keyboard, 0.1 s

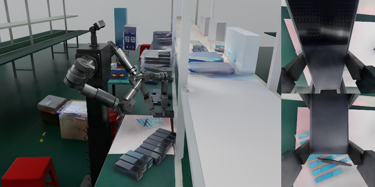R 110 821 1810, 41 91 0, -2 0 -100, 53. L 178 820 1809, -1 100 0, -2 0 -100, 53. Camera 903, 0 34 94, 100 0 0

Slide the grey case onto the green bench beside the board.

R> a1 z19 L> w1 x13
